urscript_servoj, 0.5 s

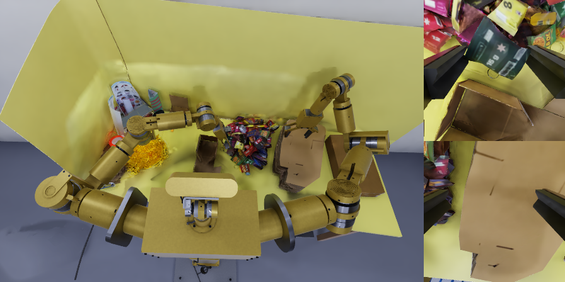R joints -34 37 75 -96 67 134 35, 442 -451 165, 4 3 -100, 1 -100 -3, 91. L joints -4 106 10 -45 -98 65 -1, 440 -109 95, 11 -34 -94, -97 -25 -3, 67. Camera -174 -20 1198, 49 0 -87, 2 -100 1
servoj([-0.5879, 0.6514, 1.3113, -1.6819, 1.1634, 2.3404, 0.6073]) # right
rq_move(0) # right
servoj([-0.0628, 1.8573, 0.1810, -0.7899, -1.7177, 1.1339, -0.0153]) # left
rq_move(67) # left

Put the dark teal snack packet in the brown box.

servoj([-0.0722, 1.6453, 0.2107, -0.8516, -1.6639, 1.1632, -0.0929]) # left
rq_move(82) # left
